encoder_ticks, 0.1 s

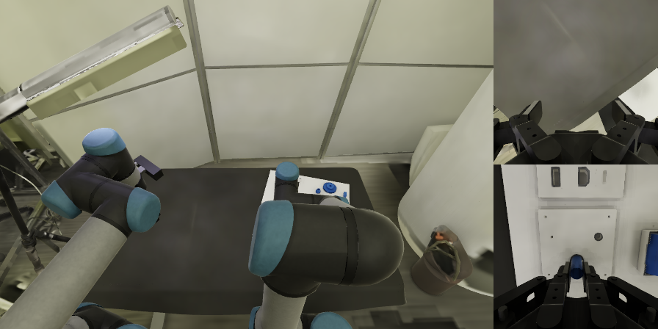R joints -191 -83 129 -137 -90 8, 440 -197 62, 0 0 -100, -31 -95 0, 15. L joints -204 -117 115 -90 -90 17, 331 247 320, 2 -2 -100, -66 -75 0, 85. Camera -113 -48 970, 69 -2 -72, -5 -100 -2
-120,1107,3521,494,1019,2136,15,-274,715,3358,1030,1019,2247,85

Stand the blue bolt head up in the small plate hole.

-120,1111,3522,489,1019,2136,0,-274,715,3358,1030,1019,2247,85
